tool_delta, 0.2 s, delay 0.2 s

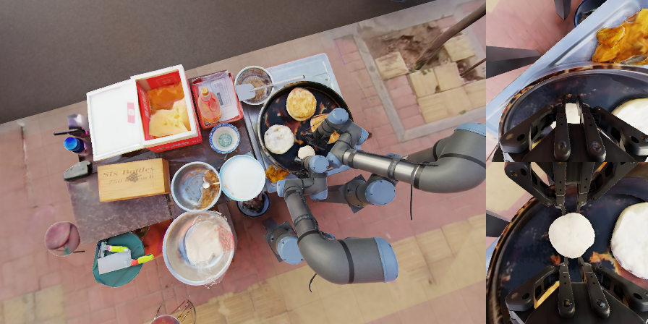R 380 1217 296, -13 97 -20, -89 -2 45, 24. L 334 1224 192, 4 99 17, -93 -2 36, 24. Camera 1250, -1 99 16, 100 1 0

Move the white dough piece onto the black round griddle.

R492499499500500500499 L510501499500500500500
